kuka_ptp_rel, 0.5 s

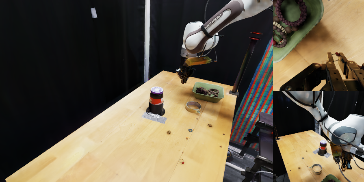R joints -11 33 -4 -103 3 138 17, 634 -170 87, 1 -2 -100, 57 82 -1, 17. Camera 357 658 484, 55 -67 -50, -78 -63 -1

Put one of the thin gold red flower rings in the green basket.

PTP_REL {A1 -3.76, A2 -3.92, A3 -0.81, A4 -4.30, A5 0.46, A6 0.25, A7 -5.06}
GRIP(0.0)
